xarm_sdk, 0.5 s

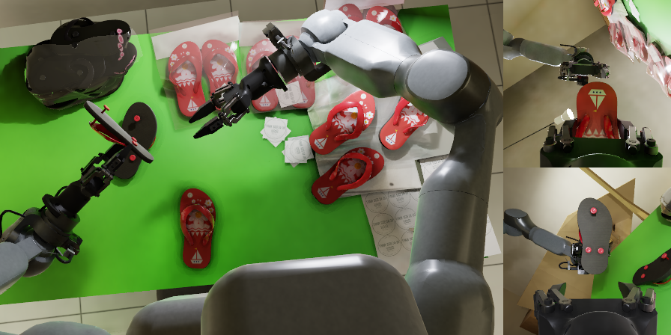R 396 82 178, -46 87 -18, 58 15 -80, 81. L 377 215 175, 62 -77 16, 48 21 -85, 60. Camera 114 0 1339, 16 -2 -99, -10 -100 0
right.set_servo_cartesian([395.7, 81.6, 178.0, -102.4, -34.8, 35.1])
right.set_gripper_position(774)
left.set_servo_cartesian([376.9, 214.5, 174.6, -79.4, 29.7, -135.8])
left.set_gripper_position(569)

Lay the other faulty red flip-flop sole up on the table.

right.set_servo_cartesian([396.6, 97.0, 177.7, -99.1, -33.1, 31.4])
right.set_gripper_position(778)
left.set_servo_cartesian([380.1, 203.6, 181.1, -74.5, 29.3, -133.3])
left.set_gripper_position(415)
